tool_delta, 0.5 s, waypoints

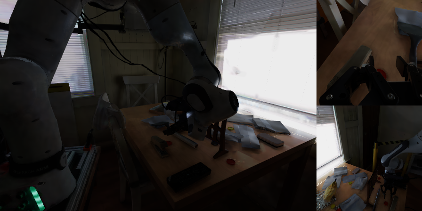R 48 346 684, -55 59 59, 68 -9 72, 45. Camera 422, 0 31 95, 100 0 0

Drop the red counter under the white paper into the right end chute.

R477502506500501506501
